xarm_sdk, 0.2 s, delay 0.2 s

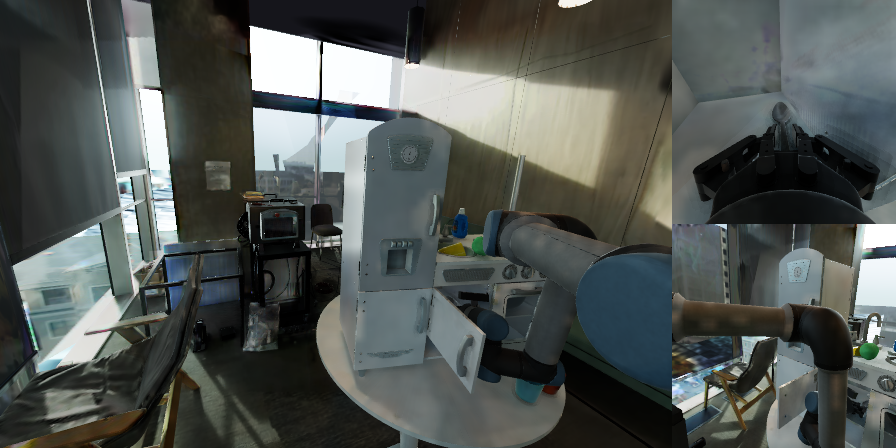R 666 -341 204, 78 -50 -38, -54 -84 0, 26. Camera 49 492 754, 88 -41 -23, -41 -91 3
arm.set_servo_cartesian([666.1, -340.8, 204.4, -179.6, -68.0, -32.8])
arm.set_gripper_position(257)

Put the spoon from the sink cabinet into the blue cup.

arm.set_servo_cartesian([663.7, -340.9, 201.4, -179.0, -67.2, -33.4])
arm.set_gripper_position(269)
